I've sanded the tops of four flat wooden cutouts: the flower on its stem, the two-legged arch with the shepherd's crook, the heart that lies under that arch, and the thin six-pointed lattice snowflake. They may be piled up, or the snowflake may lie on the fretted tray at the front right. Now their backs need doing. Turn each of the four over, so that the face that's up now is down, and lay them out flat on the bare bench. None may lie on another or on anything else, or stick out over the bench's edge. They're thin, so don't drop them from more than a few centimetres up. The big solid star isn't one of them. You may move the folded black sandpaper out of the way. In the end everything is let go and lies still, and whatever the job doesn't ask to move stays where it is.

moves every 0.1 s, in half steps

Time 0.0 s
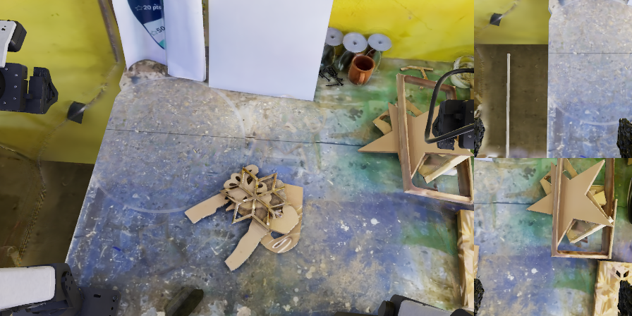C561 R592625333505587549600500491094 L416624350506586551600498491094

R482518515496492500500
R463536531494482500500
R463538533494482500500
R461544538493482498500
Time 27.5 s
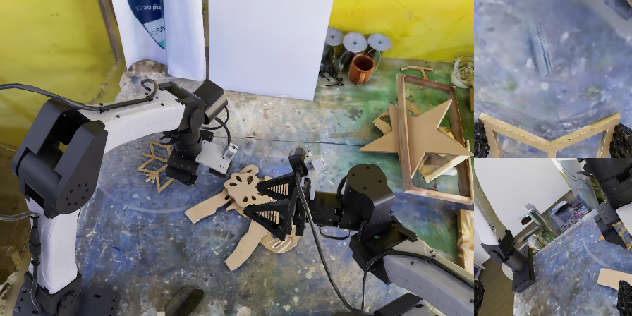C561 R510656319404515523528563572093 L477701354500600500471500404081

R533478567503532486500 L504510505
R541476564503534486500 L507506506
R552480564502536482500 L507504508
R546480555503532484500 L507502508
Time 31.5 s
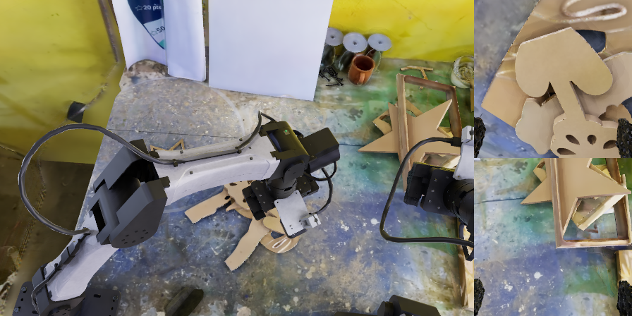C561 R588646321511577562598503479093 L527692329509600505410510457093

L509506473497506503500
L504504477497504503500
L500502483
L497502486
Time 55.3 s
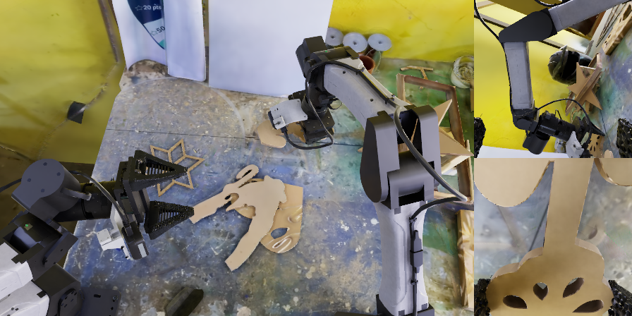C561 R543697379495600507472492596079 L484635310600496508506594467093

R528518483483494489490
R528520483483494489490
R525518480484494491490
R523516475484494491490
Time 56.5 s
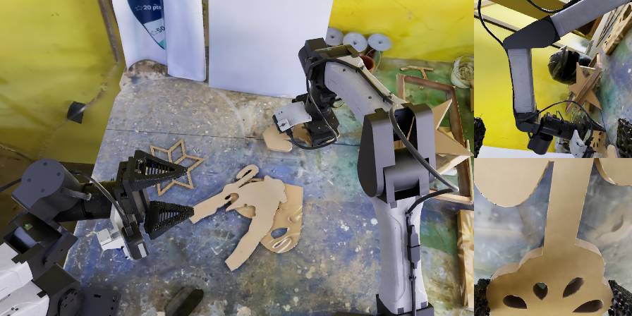C561 R547700377500600500470500595079 L484635310600496508506594467093

hold
hold
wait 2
R499506503
R499514503497500499490
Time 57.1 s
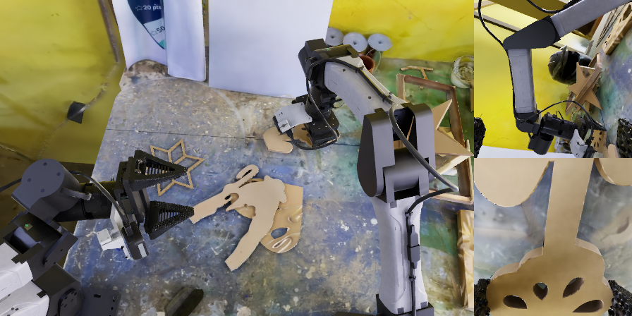C561 R547700377500600499469501595079 L484635310600496508506594467093

R499518503
R499520503
R500516500
R498512501500500500490
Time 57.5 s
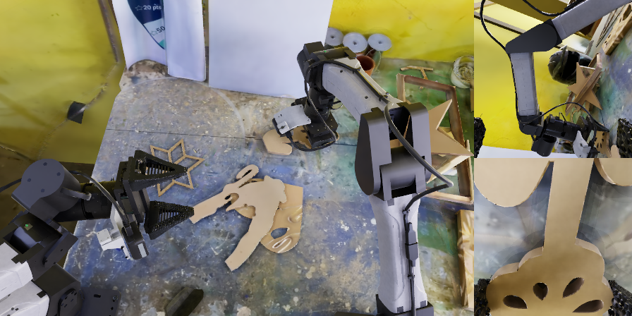C561 R547703377501600497469503595079 L484635310600496508506594467093

R498510501
R498508501
R499508503500500500516
R499506503500500500516
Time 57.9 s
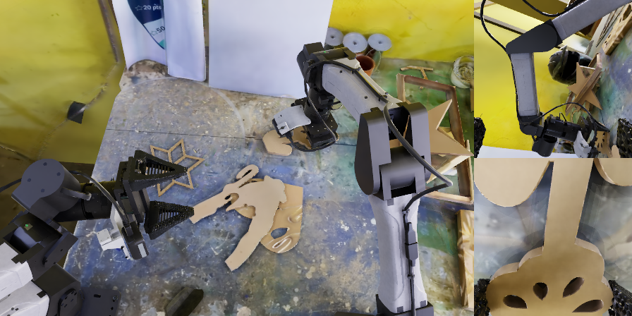C561 R547704376501600497469503595086 L484635310600496508506594467093

R499506503500502500514
R497502503
R497500503
R498500505
R495470504507500502500
R493442503514500503500
R466434494517500504500
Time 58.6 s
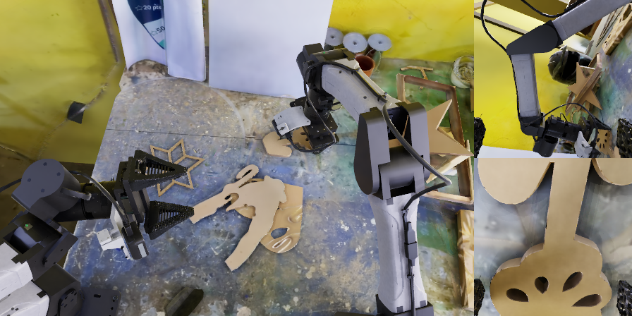C561 R547704376501600496469504595093 L484635310600496508506594467093

R439428484517498504500
R420426479517500506500
R401438471515498507465
R404450461513500506465
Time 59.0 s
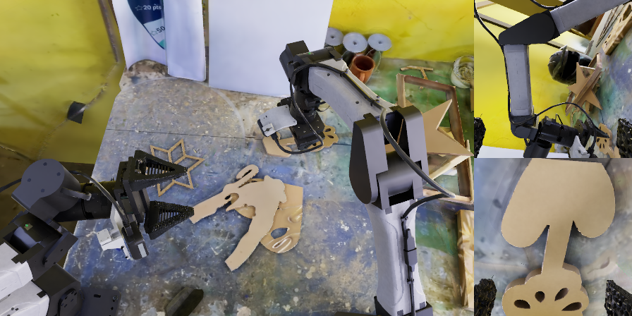C561 R538698374500600501467499594077 L484635310600496508506594467093

R411456461511504507481
R414456459511504507500
R414456459512504508500
R413456456512504508500
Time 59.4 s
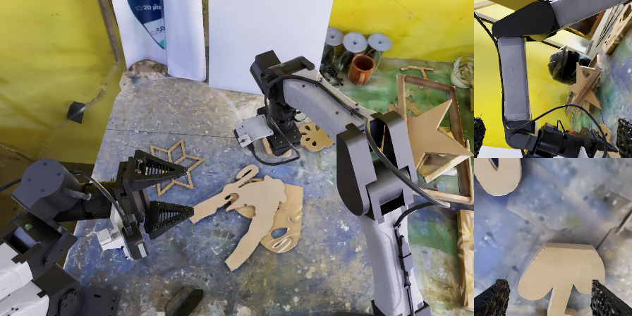C561 R523697366499600502465497594058 L484635310600496508506594467093

R414456453512504508500
R417458450510506509500
R418458447510506509500
R423460443510504509500
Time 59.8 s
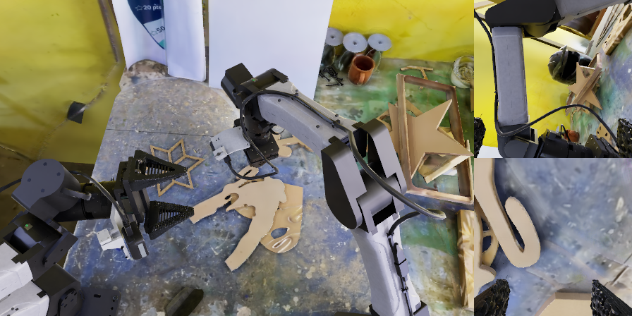C561 R510696358498600503464496593058 L484635310600496508506594467093

R424462441509502512500
R426462438509502512500
R428462437509502512500
R429464435508500510500
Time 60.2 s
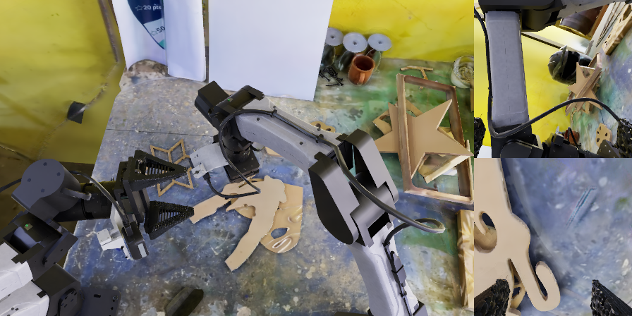C561 R499696348497600504462495592058 L484635310600496508506594467093

R435466435506498511500
R452466452506500511500
R465468458505498509500
R471468464505498509500
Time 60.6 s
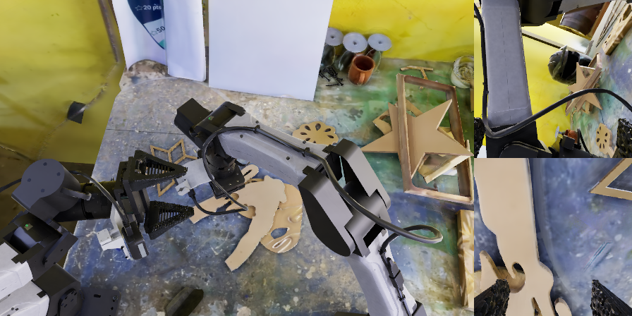C561 R493697341496600503459495591058 L484635310600496508506594467093

R471470464505496507500
R471470462505494507500
R475470467505494507500
R481470473505496507500
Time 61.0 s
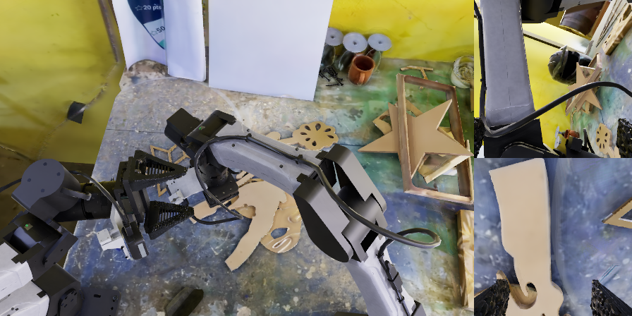C561 R489697336497600503455496589058 L484635310600496508506594467093

R485472476505496507500
R485472476505496507500
R484470474505496507500
R482470475505496507500
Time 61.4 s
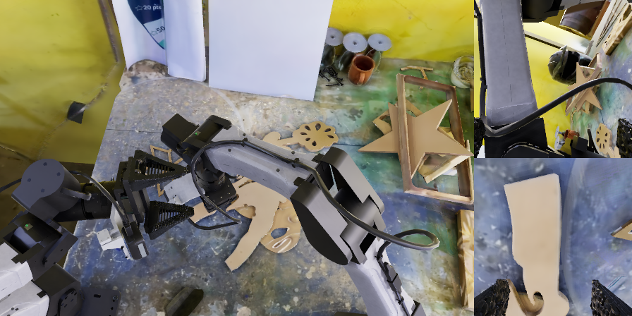C561 R488698334497600502453497588058 L484635310600496508506594467093

R487468481505498507500
R491468486505500507500
R492468490505502507500
R495468491505502507500
R495468491505500507500
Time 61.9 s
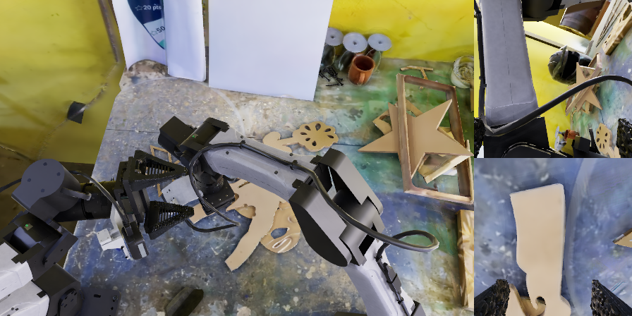C561 R488698333497600502453497588058 L484635310600496508506594467093

R492468490505500507500
R493470492505500507500
R493480494502500506500
R499492496
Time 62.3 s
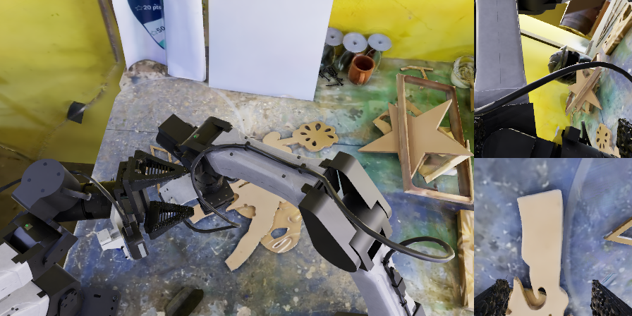C561 R487693332494600504453493588058 L484635310600496508506594467093

hold
R500506500
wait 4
R497512497497500499500
R496522495497502497500
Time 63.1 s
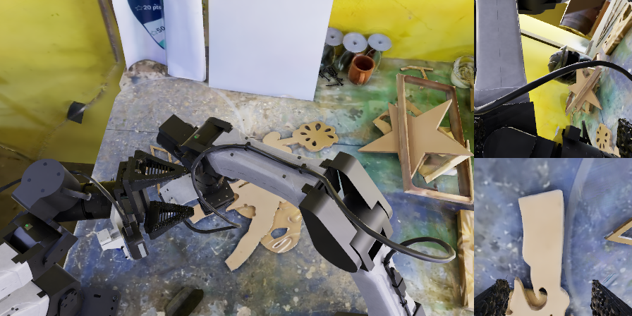C561 R487693332494600504453493588058 L484635310600496508506594467093

R495532493496502495500
R495542491493502494500
R496550489492500490500
R496554489491500488500
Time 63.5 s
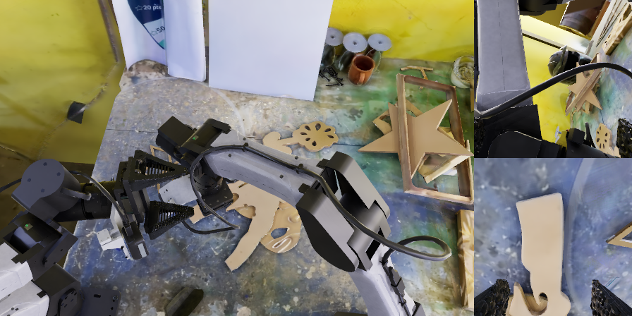C561 R486695331494600504454494589058 L484635310600496508506594467093

R497548491492500490500
R496534495495500493500
R495524498
R496522500
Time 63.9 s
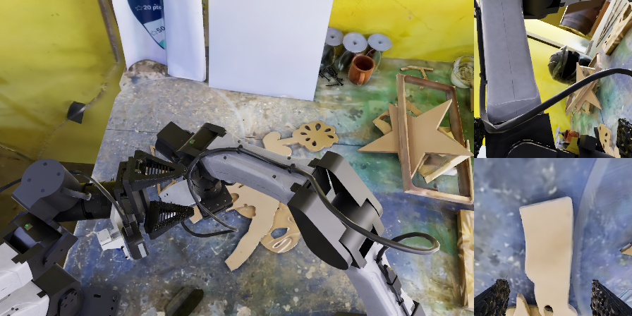C561 R487698330497600502454497589058 L484635310600496508506594467093

R496522500
R495524498
R495524498496498495500
R495524498496498495500
R497526497496498495500
R499520496496498495500
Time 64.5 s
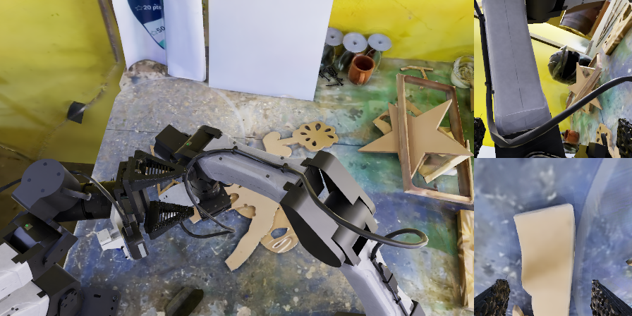C561 R486702330499600500454499589058 L484635310600496508506594467093

R499514498
R500512500
R500512500497500497500
R500512500
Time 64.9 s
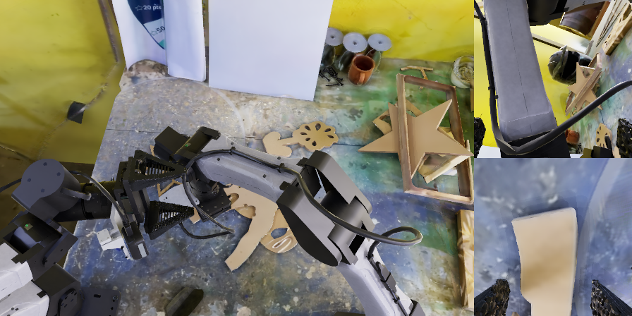C561 R486703330500600500454500589058 L484635310600496508506594467093

R500512500
R503506497
hold
hold
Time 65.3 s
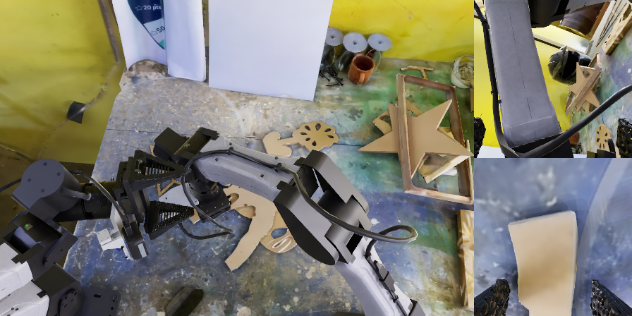C561 R486704330500600499454501589058 L484635310600496508506594467093

R501502497499500498460
R502502499499500498460
R502502499499500498461
R502502499499500498465
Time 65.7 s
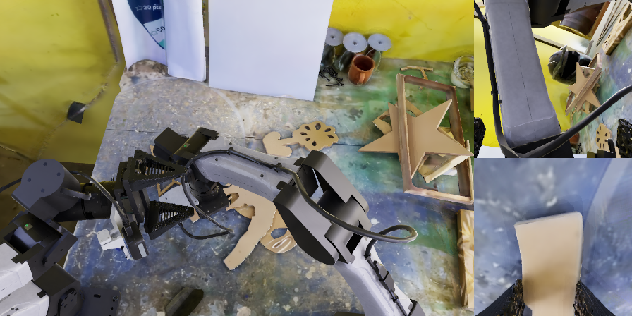C561 R486704330500600499454501589036 L484635310600496508506594467093

R502500499499500498465
R502500499499500498465
hold
hold
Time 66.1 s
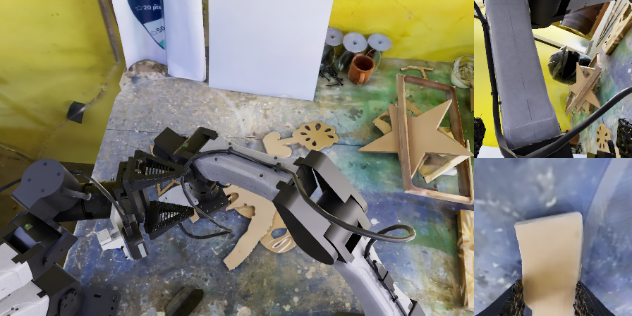C561 R486704330501600499454501589036 L484635310600496508506594467093

hold
hold
R500472504501502508490 L500500500500498500476
R498442507504504518490 L500500500500500500476
R493414515507506531490 L502500499500500500488
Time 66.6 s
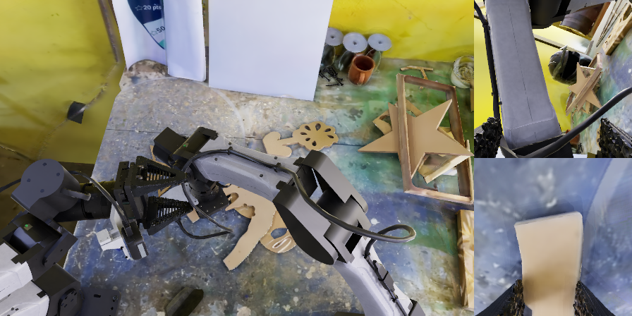C561 R486704330500600499454501589036 L484635310600496508506594467070

R487388522513508546490
R486394526514508544490
R484390536518510549490
R481394535520510552490
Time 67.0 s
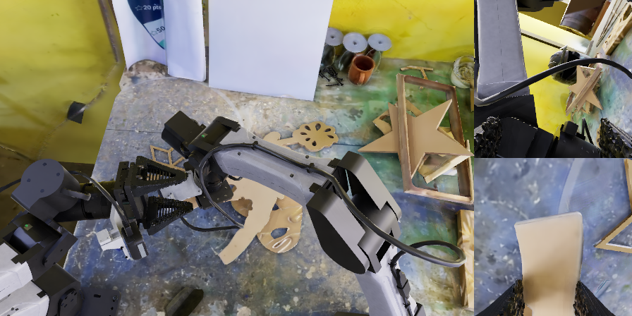C561 R484691332482598503457490590036 L484635310600496508506594467070

R488418526515508541490
R485404529517506547490 L483498506497492497500
R481390535522506554490 L466494513493484494500
R487408528519504546490 L470496511492486495500
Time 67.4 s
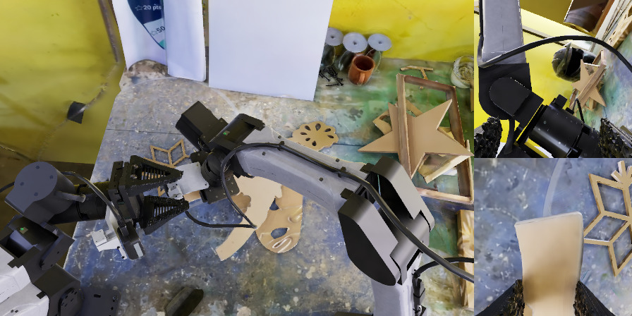C561 R484683333467594507462480590036 L481633311599494512510594469070

R488392530523504551490 L476502511474490495500
R485382529527504556490 L485510510458496496500
R489402523524502547490 L488516509461496498500
R493386526527502550490 L491514503458500496500
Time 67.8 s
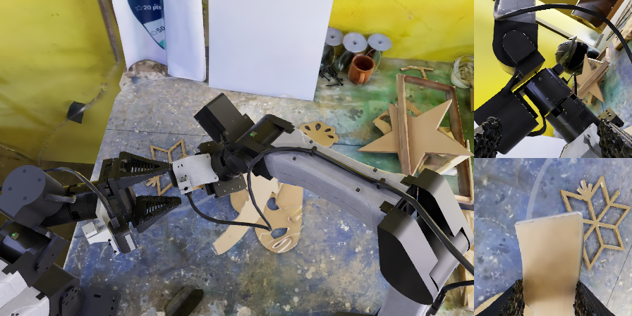C561 R484673334452587513468469589036 L479633313598493517514589457070

R495376526531502555490 L494514500454502496500
R499394520526502548490 L494514502461502498500
R504380518532500550490 L494512502458502496500
R506370515535498553490 L496512500454504496500
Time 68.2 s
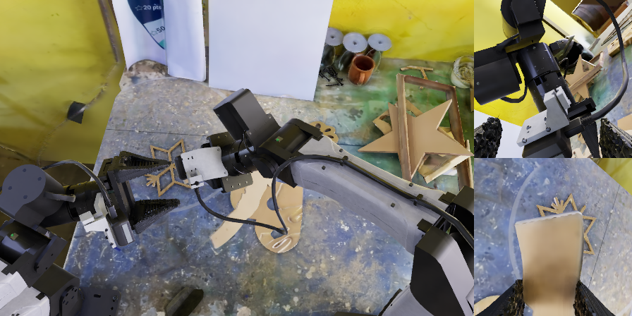C561 R485665335441578519473459587036 L478634314598494519516581444070

R509388512531500548490 L497510497461504498500
R514376508536498551490 L498508494458504496500
R513370501539496554490 L498508494454506496500
R513386501536498546490 L498502494462506495500
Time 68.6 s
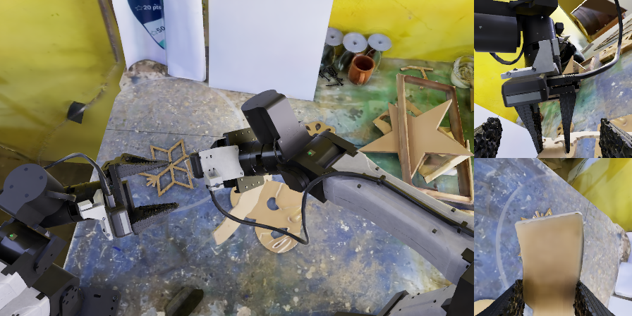C561 R489656333429566525480448583036 L478635314598497520517569429070

R518376497540496549490 L499500496460506496500
R522370492545496552490 L500500496456506495500
R521388494538496545490 L500498496463506497500
R525378486543494548490 L501496497460506496500
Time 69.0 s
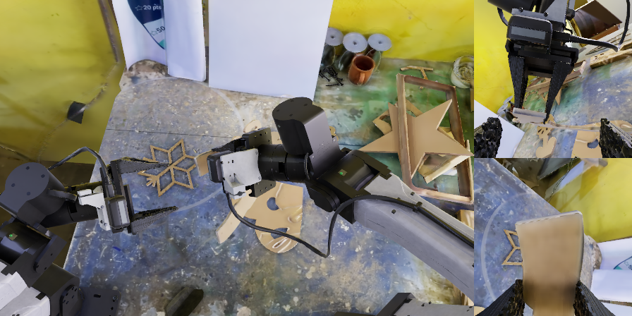C561 R493645331419549531489435576036 L478637314598499520518552416070

R528372479549494550490 L502494499456506495500
R527392481543496541490 L502490499464506496500
R531384474548494544490 L504488499460506496500
R535378468554492548490 L504484499457506495500
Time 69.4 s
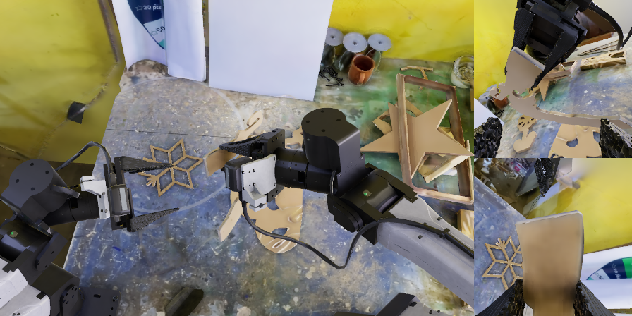C561 R496637327412533534497425566036 L478639315598502520518534408070

R533400473545494541490 L503482497466506496500
R537392463551494541490 L505484496462506495500
R539388456557494543490 L505484496457506495500
R550392441564494545490 L506484498451506495500
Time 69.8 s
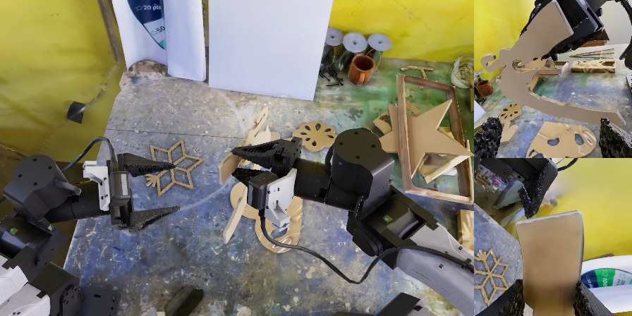C561 R501631321408516534506417555036 L478640315598504519518515403070

R554390433569494547490 L507486497447506494500
R551388436571496546490 L509484497445506495500
R551392436573498546490 L509486495445508495500
R530418444561498537490 L509484495445508495500
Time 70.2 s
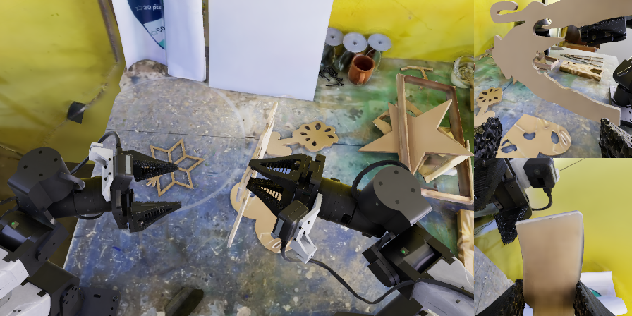C561 R506623313405495532518409537036 L479641316598508518519488403070

R511446449547496527490 L510486492445508495500
R506456464536498521490 L512484491445508495500
R510456475530502519490 L512484491445508495500
R517452487528506517490 L512482491445508495500
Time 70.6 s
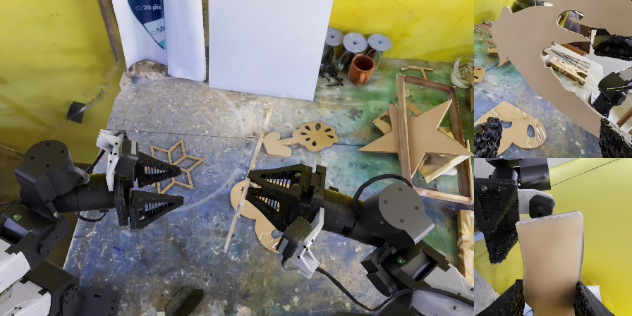C561 R505623308405488527520407531036 L480642317598512515519461410070

R518456491525508516490 L513484489445508495500
R518460491523508515490 L515482488445508495500
R518462491523508515490 L515482488445508497500
R516462492520506514490 L515482488445508497500
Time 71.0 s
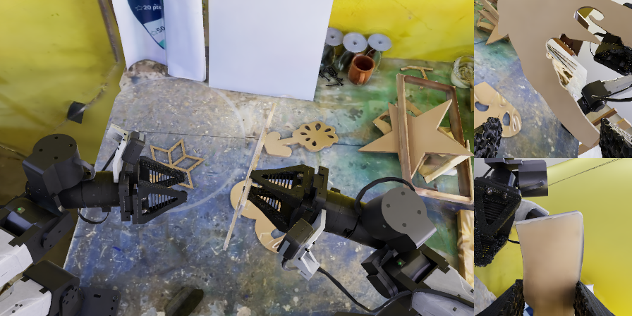C561 R506622308405485528523406527036 L481643317598516512519437425070

R512462493518504513490 L515482488445508497500
R509470495514502510490 L517484487445508497500
R506482498508502505490 L517482487446508499500
R504492499 L517482489446508499500
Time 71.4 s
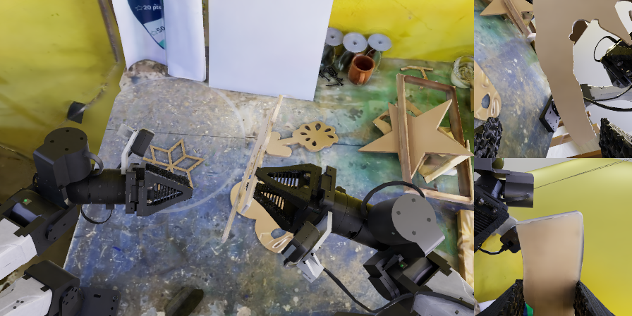C561 R507617307406479528527406520036 L483645317598519508520420443070

L519482489446508499500
L525482486451512501500
R499506503 L531480486460514500500
R499506503 L532480488468516501500
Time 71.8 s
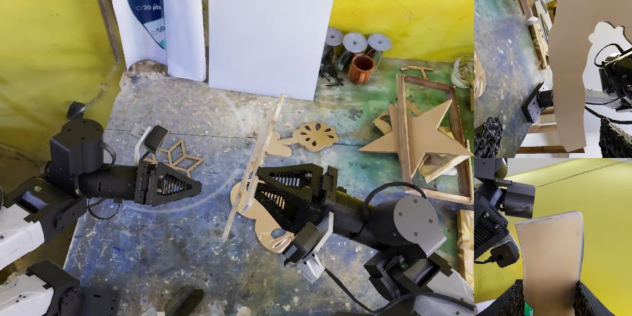C561 R508617307407478528528406519036 L487647316597524500522408468070

R499506503 L524480489478514500500
R499504503 L519480489487514499500
R499504503 L519478487492514496500
R499504503 L516478486496512495500
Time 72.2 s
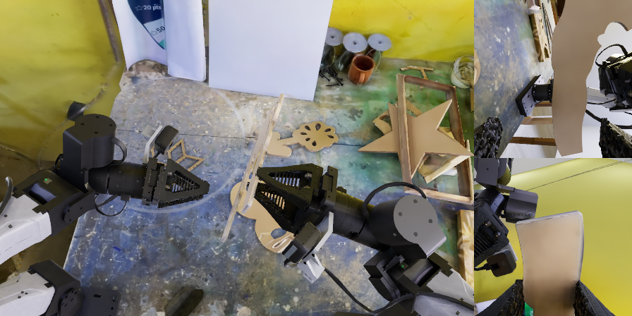C561 R508617307407478528528406519036 L489648316597526495524406476070

R499504503 L517478487498512494500
R499504503 L517476489500512496500
R499504503 L518478491500514496500
L519474493502512495500
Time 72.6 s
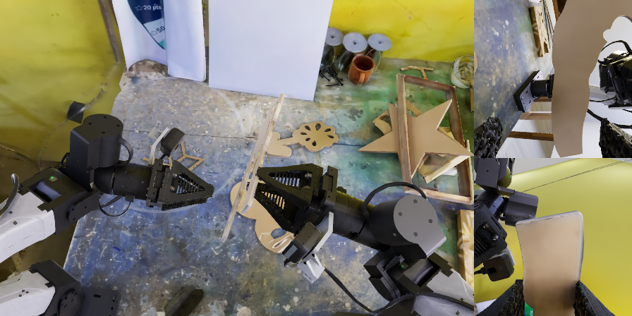C561 R508617307407478528528406519036 L491648315596527492524406478070

R498504501 L512476493502510495500
R498504501 L510476492504510492500
L507474495504508492500
R499504503 L507474495504508492500
L507474495504508492500
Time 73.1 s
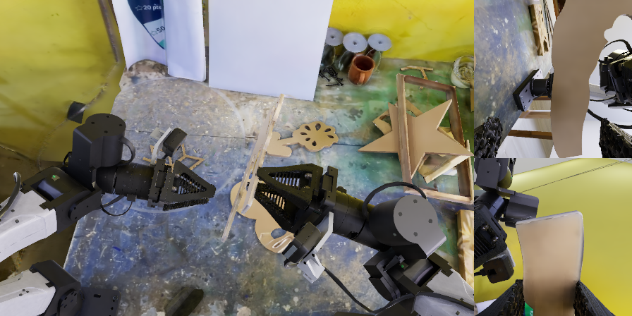C561 R508617307407478528528406519036 L492648315596527491524406478070

L507474495504508494500
L507476495504508494500
L505482496504506494500
L503494497
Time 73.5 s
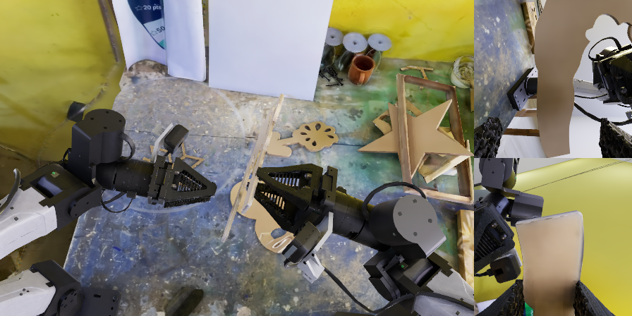C561 R508617307407479528528406520036 L492645314596524489521405476070

hold
hold
hold
hold
